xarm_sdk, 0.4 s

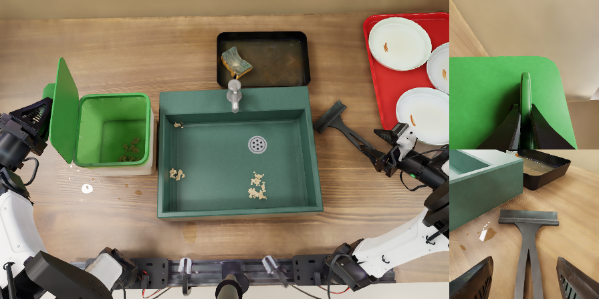R 316 -370 65, 67 63 -38, 69 -72 3, 56. L 329 360 285, 88 -46 -11, 2 -20 98, 9. Camera 30 4 900, 31 1 -95, -2 -100 -1
right.set_servo_cartesian([316.2, -370.5, 64.7, 174.9, -67.3, 48.7])
right.set_gripper_position(511)
left.set_servo_cartesian([329.0, 360.3, 285.2, 96.4, -9.8, 61.2])
left.set_gripper_position(81)

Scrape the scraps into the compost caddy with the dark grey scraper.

right.set_servo_cartesian([311.9, -386.7, 21.6, 179.9, -64.9, 42.8])
right.set_gripper_position(463)
left.set_gripper_position(0)
